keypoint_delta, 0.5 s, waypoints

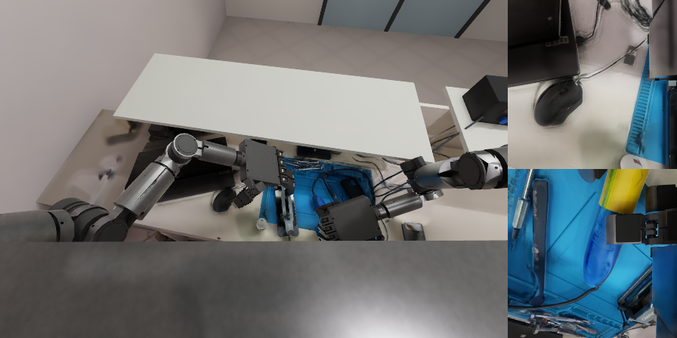R 285 758 183, 3 87 50, 93 15 -32, 19, tips -107 -48 145, -126 -93 133, -76 -83 130, -51 -80 43, -35 -101 42. L -12 656 269, -50 87 -6, 58 39 72, 163, tips -105 7 160, -199 181 114, -177 205 114, -47 84 40, -29 104 40. Base. Camera 799, -1 88 47, 100 1 0

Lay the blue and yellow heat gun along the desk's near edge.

R501457499507502499494500503t500501500i500500500r500500500l500500500 L500500500498498496503502503t500500500i500499499m500500500r500500499l500500499 B500500500
